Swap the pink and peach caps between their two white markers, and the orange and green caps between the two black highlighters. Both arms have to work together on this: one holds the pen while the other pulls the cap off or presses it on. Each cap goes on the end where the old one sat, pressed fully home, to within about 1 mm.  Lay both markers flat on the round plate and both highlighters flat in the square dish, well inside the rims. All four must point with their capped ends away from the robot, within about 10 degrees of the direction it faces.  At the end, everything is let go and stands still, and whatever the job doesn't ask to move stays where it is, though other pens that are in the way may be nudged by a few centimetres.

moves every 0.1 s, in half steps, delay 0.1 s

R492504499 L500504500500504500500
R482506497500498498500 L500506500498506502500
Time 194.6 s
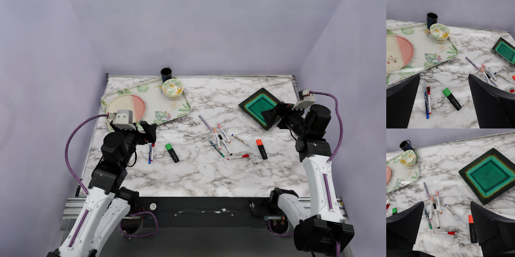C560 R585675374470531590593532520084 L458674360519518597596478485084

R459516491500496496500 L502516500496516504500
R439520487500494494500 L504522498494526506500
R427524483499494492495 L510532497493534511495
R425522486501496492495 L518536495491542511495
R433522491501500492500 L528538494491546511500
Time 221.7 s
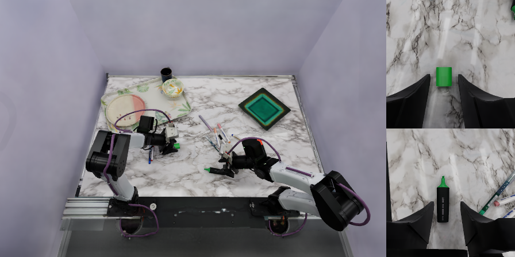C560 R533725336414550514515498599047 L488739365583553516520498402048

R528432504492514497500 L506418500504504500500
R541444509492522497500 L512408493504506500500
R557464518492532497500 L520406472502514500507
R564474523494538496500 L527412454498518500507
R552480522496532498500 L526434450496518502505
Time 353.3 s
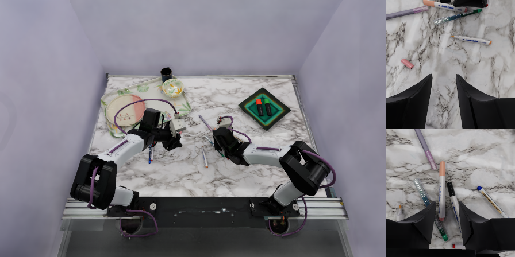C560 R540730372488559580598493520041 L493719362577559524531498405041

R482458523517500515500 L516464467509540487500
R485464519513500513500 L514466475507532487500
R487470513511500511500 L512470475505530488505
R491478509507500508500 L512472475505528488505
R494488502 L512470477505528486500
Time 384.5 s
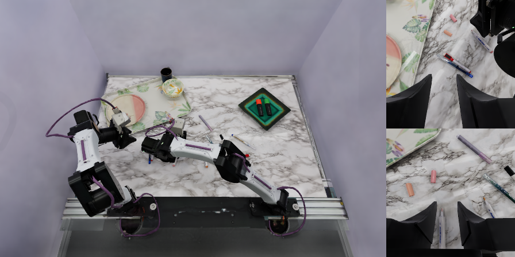C560 R493723370528549583596489475037 L442704362569552550559500419042

R484450577501496518500
R482454582501496518500
R480466576501496518505
R479478566501496516505
R478492552501496514500
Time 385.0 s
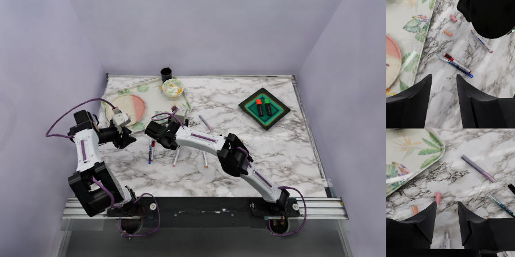C560 R495720384527549583596492473041 L442704362569552550559500419042

R477498538499496512500
R476500530499496512500
R476496522499496514500
R475494520501496514500
R477494518501496514500
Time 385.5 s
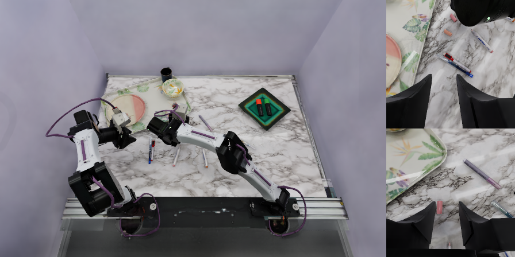C560 R494724387527549583596491474041 L442704362569552550559500419042

R481496515501496512500
R485502513499496510500
R489508511497498508500
R491506509497498508500
R491504509497498508500
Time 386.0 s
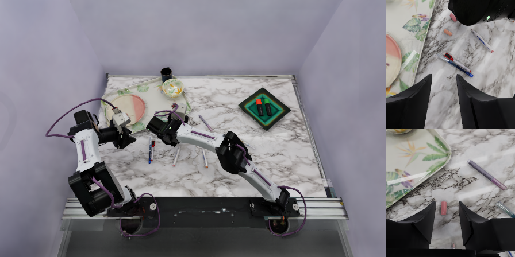C560 R493725388525549583596493474041 L442704362569552550559500419042

R491500509497498508500
R491498509499498508500
R491498509499498508500
R493498509499498508500
R495496508496498506500
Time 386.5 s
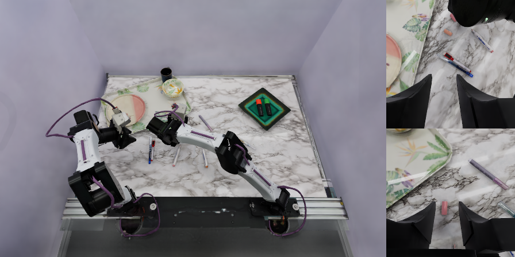C560 R492726388524549584597495475041 L442704362569552550559500419042

R496494506
R496492504
R494490502
R494488500
R494488500
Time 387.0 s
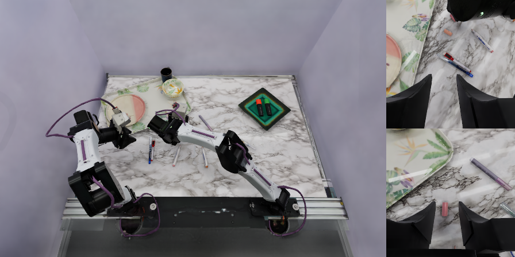C560 R493727389524551582597495475041 L442704362569552550559500419042

R494488500
R494496500504502504500
R494504500502504504500
R492524499502508504490
R494540498502510502490
R500556494502510498493
R507562489500508494500
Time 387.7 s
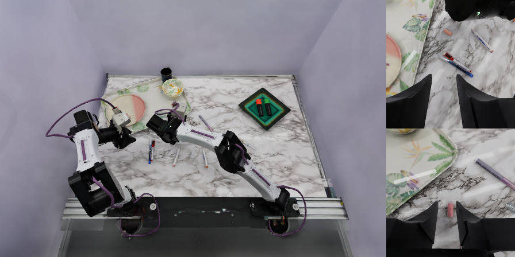C560 R490728390523551583596499474032 L442704362569552550559500419042

R509552489500508494500
R507538489502506496500
R505532490502506496500
R505530492502504496500
R505530492504504496500
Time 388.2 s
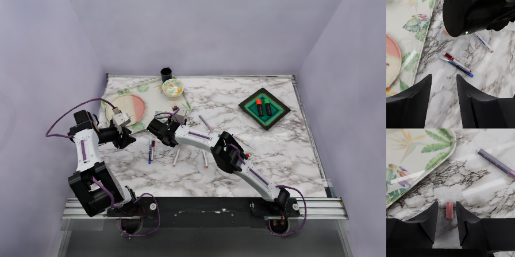C560 R491735390525552581596498471032 L442704362569552550559500419042

R505530492504502494500
R505532492504502496500
R505534492504502494500
R509534489501502492500
R509530489501502492500
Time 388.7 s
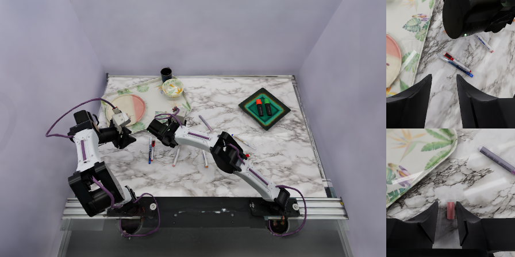C560 R490736390525552582596500471032 L442704362569552550559500419042

R509526489501502492500
R509524489502502494500
R509524489502502494500
R509522489502502494500
R508516493502502494500
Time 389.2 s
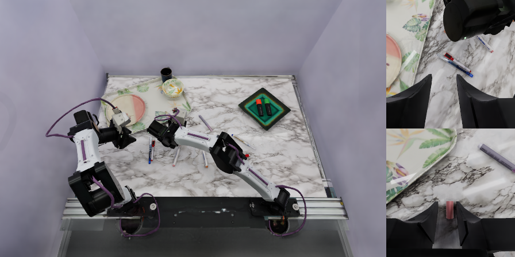C560 R491737390526551582596499471032 L442704362569552550559500419042

R508516493
R506516496
R506516496496500496500
R506516496494500496500
R506514496494500496500
